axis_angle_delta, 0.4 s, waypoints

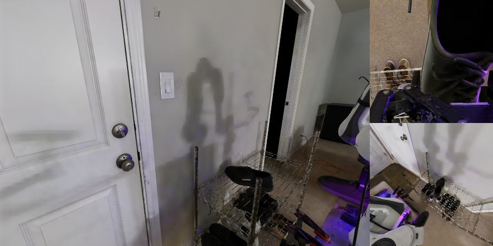R 74 -313 71, -2 1 -100, 4 100 0, 87. Camera 70 629 533, 79 -55 -27, -58 -82 -3

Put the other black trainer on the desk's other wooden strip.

position: 1.4 0.1 9.4; rotation: -0.24 -0.69 -0.68 1.6; gripper: 8.8
